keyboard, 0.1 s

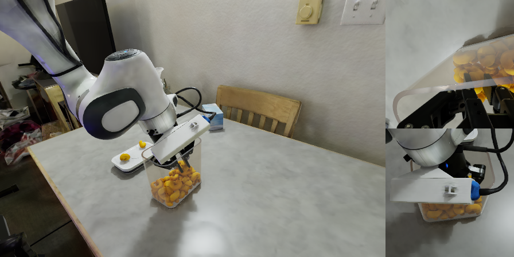R -50 375 484, 25 95 21, -80 32 -50, 20. Camera 451, -3 46 89, 100 6 0

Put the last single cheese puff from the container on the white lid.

> x1
